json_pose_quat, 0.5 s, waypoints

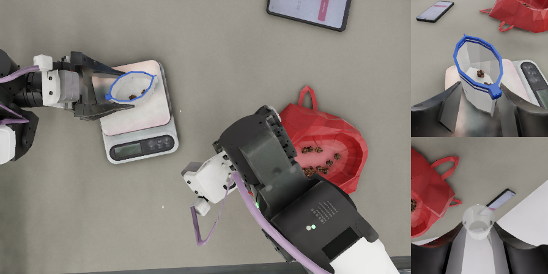R 341 -144 135, 44 5 -90, 74 54 39, 34. L 397 86 57, 6 -100 -3, -100 -6 0, 49. Camera 302 0 706, 2 -9 -100, 2 -100 9
{"right": {"position": [0.341, -0.144, 0.135], "rotation": [0.184, 0.462, 0.857, 0.131], "gripper": 0.034}, "left": {"position": [0.397, 0.086, 0.057], "rotation": [0.479, 0.522, -0.493, 0.505], "gripper": 0.049}}

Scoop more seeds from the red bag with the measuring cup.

{"right": {"position": [0.300, -0.227, 0.117], "rotation": [0.036, 0.530, 0.844, 0.071], "gripper": 0.024}, "left": {"gripper": 0.045}}
